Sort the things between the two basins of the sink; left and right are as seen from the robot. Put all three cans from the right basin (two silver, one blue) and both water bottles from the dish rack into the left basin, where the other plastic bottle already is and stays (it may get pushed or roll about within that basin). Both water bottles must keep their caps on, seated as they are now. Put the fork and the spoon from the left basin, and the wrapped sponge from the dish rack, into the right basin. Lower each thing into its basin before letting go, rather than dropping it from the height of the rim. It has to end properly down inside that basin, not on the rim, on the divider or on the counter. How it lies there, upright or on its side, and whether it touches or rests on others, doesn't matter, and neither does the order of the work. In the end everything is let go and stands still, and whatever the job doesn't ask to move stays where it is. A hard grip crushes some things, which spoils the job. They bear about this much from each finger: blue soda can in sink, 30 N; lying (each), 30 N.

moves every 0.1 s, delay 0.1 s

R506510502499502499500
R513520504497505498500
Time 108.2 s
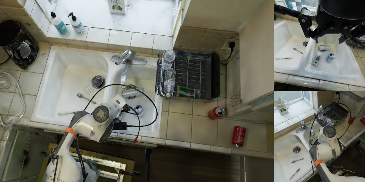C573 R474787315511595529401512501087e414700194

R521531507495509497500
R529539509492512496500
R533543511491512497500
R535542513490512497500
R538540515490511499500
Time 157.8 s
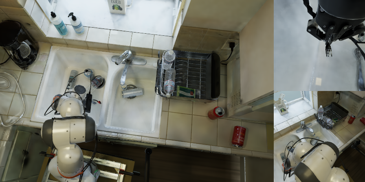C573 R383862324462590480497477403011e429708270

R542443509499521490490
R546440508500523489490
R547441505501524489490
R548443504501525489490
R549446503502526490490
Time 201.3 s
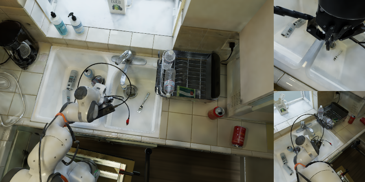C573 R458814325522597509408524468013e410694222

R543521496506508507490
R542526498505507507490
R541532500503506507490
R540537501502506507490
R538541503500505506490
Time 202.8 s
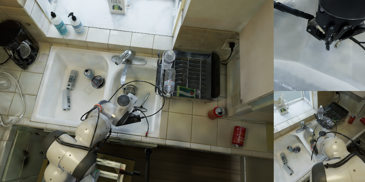C573 R486850319502600498402501480013e437701252

R521543512497497499490
R519538511498497499490
R518535510498497498490
R517532509499498498490
R516530508499498498490
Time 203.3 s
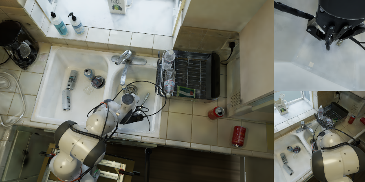C573 R488860320500600495402499479013e444707261

R515527507500498498490
R514524507500498497490
R513523507500498497490
R513522506500498497490
R512522507500498497490
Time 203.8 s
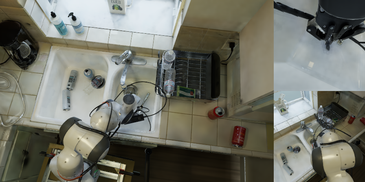C573 R488866320499600494402498478013e447710265

R512521507500498497490
R511519507
R511516507
R511514506
R511512506
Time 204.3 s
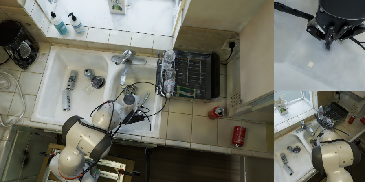C573 R489868320499600494403498478013e448712267

R511511506
R508511505
R505509504
R502505503
R500501502
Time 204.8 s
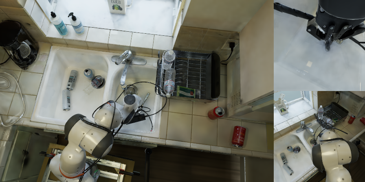C573 R492872321502600494403501476013e450714269

hold
hold
R499499499
R499499499
R499499499
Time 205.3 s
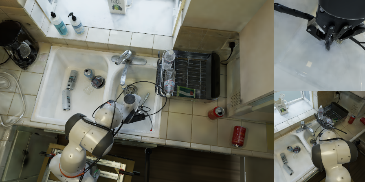C573 R492872322502600495403501476013e450715269

R499499499
R499499499
R499499499
R499499499
R499499499
R499499499
R499499499
R499499499
R499499499
R499499499
R499499499
R499499499500500501526
R499499499500500501526
R499499499500500501525
R499499499500500501515
R499499499500500501506
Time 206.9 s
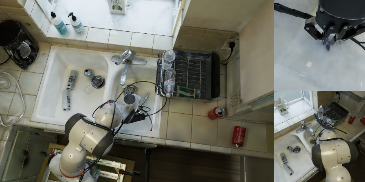C573 R492872322502600495403501476036e450715269

R499499499
R499499499
R499498499
R499498499
hold
hold
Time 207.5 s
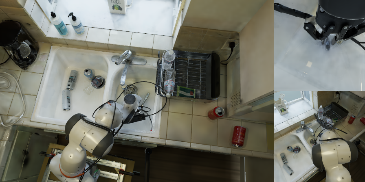C573 R492872322502600495403501477038e450715269

hold
R500488500
R500478500
R503458501501498499500
R506442500502497498500
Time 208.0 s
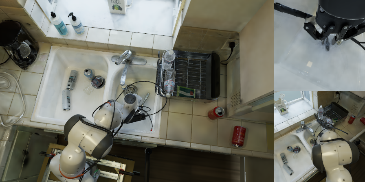C573 R492867322502600495403500476038e448711265

R512429499503494497500
R516423497505492496500
R523422496505489495462
R527425495505487494462
R530428497503485492465
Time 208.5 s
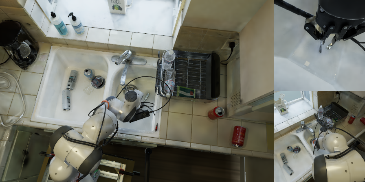C573 R498843323506600500406506467030e440702253

R532431499501483491475
R535432502499482490485
R541432505496481489495
R547433507494480488500
R551434509493479488500
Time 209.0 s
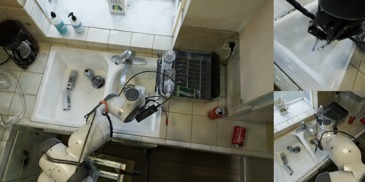C573 R510814323517598504418517446000e431696240

R555437511492479488500
R558439512491479487500
R557448513491480488500
R554455514491482489500
R553465515491483490500
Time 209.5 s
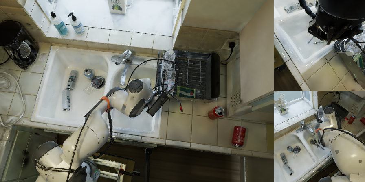C573 R526791325530595503437522425000e430696238

R553473517491484490500
R556480519490485491500
R558485520490485491500
R560490522489485492500
R562494523488485492500
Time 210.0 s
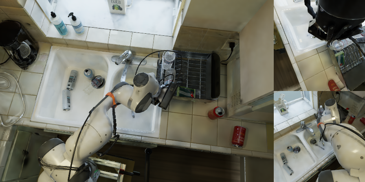C573 R538781328538593502454520413000e433697241

R562501525487485492500
R563506527487485492500
R562514528487486492500
R560519528487487492500
R548517523490491494500
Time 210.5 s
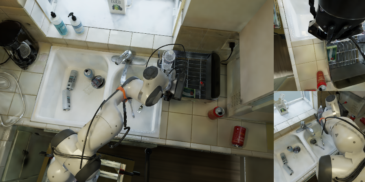C573 R554780334544590498473511404000e442702250

R543519521492492495500
R539518519493493495500
R537517517493494495500
R533515516494495495500
R529515515495496495500
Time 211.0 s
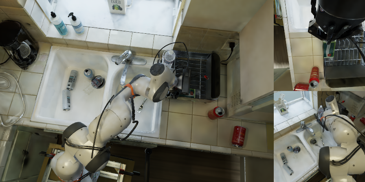C573 R564786338547588495483503402000e449708257

R526515513496497495500
R524514512497498496500
R523513511498498496500
R523512511498498496500
R522513511498498496500
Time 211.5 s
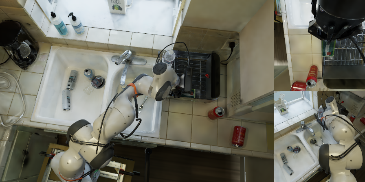C573 R568789339547588493485500401000e452711260

R522513511499498495500
R520511511499498495500
R519509512499498495500
R518506512500498495500
R517505512500498495500
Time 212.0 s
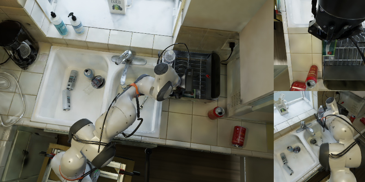C573 R569791339547588492486499401000e454712261

R517505512500498495500
R516506512500498496500
R514507511500499496500
R510506508
R505503505
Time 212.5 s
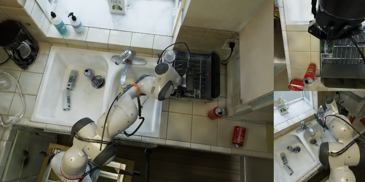C573 R572792341550586493488499401000e455714263

R501499503
R498497501
R497496500
R497498498
R497499497
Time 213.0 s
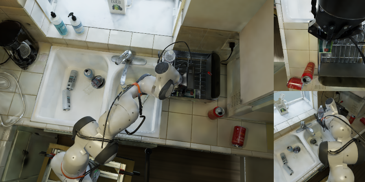C573 R574793343551586493488500401000e456715264

R497500496
R497500496
R497500497
R496500497
R496500497
R496500497
R496500497
R496500497
R497500498
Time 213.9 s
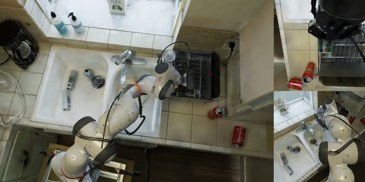C573 R574793342551586493487500401000e456715264

R498500498
hold
hold
hold
hold
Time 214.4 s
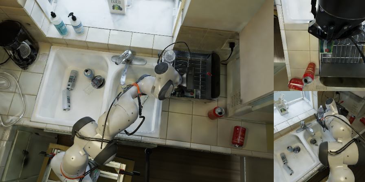C573 R573793341551586493487499401000e456715264

hold
R505506499
R510513498
R514522497500500501500
R519530497
R520534499
R519535503
R517525506503498499500
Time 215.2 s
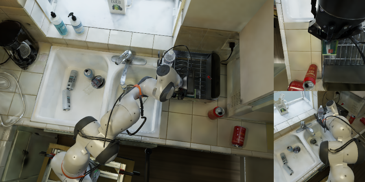C573 R575799338549586490486497401000e457716264

R514519507503498499500
R515518513502498499500
R516518520
R518518526
R520518531
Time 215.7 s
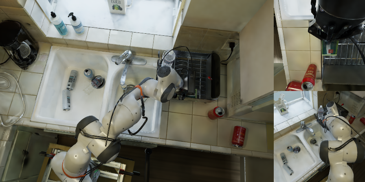C573 R577801340550586491486498401000e459718266

R519519534
R517520536
R516520537
R515520537
R514521538
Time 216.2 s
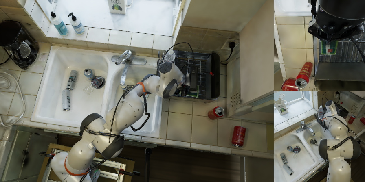C573 R581801347552585491486498401000e462725270

R514522538502499503500
R510513532502499503500
R506505525502499503500
R501497520502498503500
R497490516502498504500
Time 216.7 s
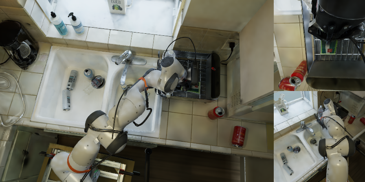C573 R584801353553584491485498401000e465731274

R496489514502497503540
R497490511502497503540
R498495508502497503540
R499499506501498503540
R500501505501498504540
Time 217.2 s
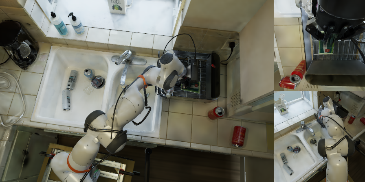C573 R582797355553585491485499401032e464731275

R500502505501498504540
R500502506501497503540
R501502507501497503537
R501502506501498502528
R503502505501499502518
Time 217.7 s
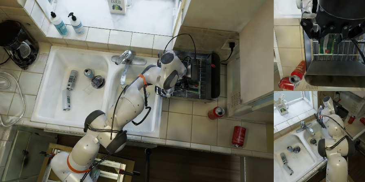C573 R581797356551586492486499401074e464731275

R503503503501499501509
R504504502
R504504501
R503502501
hold
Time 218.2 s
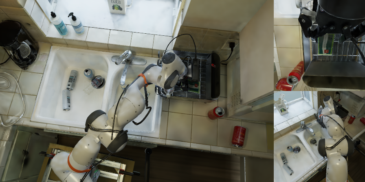C573 R582798356550586493487499401088e465732275

hold
hold
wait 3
R501508497
R502516496
R504526494500500498500
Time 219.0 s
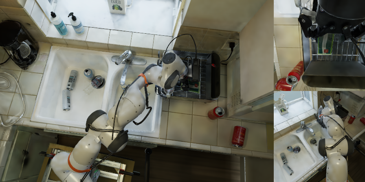C573 R583798356550586493487499401088e466733275

R506534493
R507533493
R509528492
R507516494500501497500
R505507496501501497500
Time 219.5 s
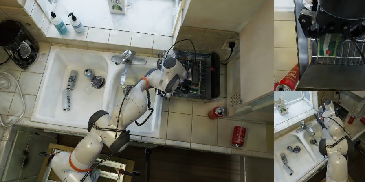C573 R585809355549587494489499401088e468735275

R503501497501501497460
R501499497500501497460
R501500497500502497460
R500500497500502497460
R500500496500502497460
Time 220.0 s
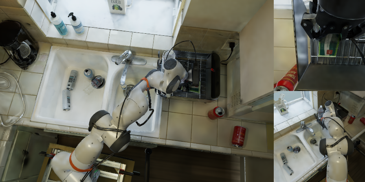C573 R585809355550587495489500401061e468736275

R499501496499501498460
R497501496499501499460
R496500497499500500460
R496500497
R497500497
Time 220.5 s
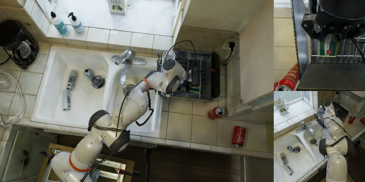C573 R586810355552585494488501401057e468735276

R498500498
R498500500
R497491501
R496482502
R490466501
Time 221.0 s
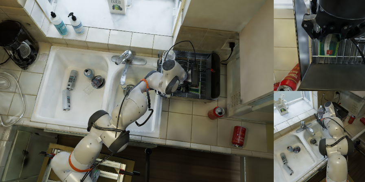C573 R585809354552585494488500401057e467734275

R485452500500500500490
R480450496
R476453492500501500490
R481469492
R487483492
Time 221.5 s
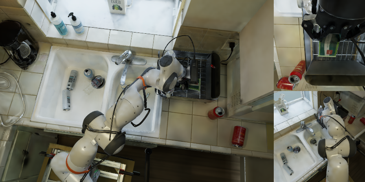C573 R580794355553585496488503401057e462727273

R494493493
R498498495
R500498497
R501496499
R501495499
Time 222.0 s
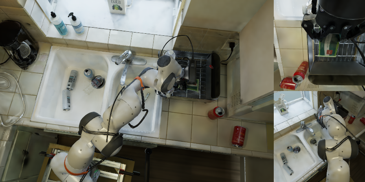C573 R578794353552585495488502401057e460723271

R501495500
R501496501
R501497502
R502498502
R502499502
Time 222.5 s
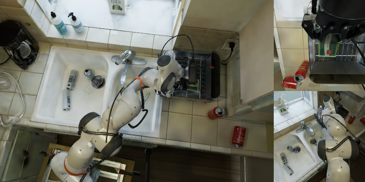C573 R578792352552585494487501401057e460723271

R502500502
R502501502
R502502502
R502502502
R502502502
R502502502
R501502502
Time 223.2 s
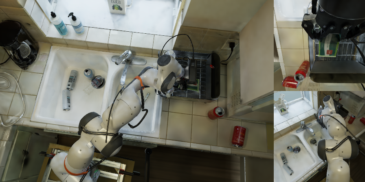C573 R578792353552585494487501401057e460723271

R501502501
hold
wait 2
R492491497
R485484493
R473477488501500499490
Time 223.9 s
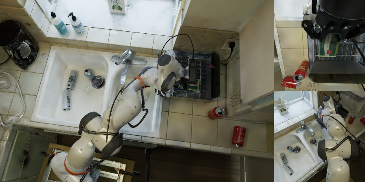C573 R578792353553585494487501401057e459722270

R463472482
R453473476502500499490
R447476471
R444480469503500499490
R443484468504500499490
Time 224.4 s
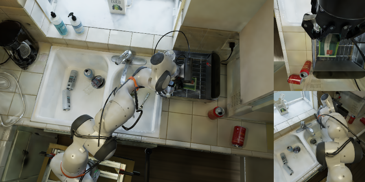C573 R569782351555584495487502401057e453715266

R442489469504500499490
R442493469505499499490
R441497470505499499490
R441500470505499499490
R441505470505499499490
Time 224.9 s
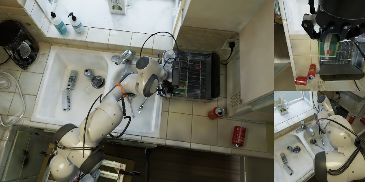C573 R553777343556583495485504401057e442703255

R440508471506499500490
R441514471506499500490
R442518472506499501490
R444523473506499501490
R446527474506498502490
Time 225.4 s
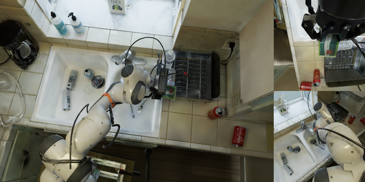C573 R536780335556583497484508402057e432697243

R448531475506498502490
R450534476506499503490
R452536477506499503490
R454538478506499504490
R456539479506499504490
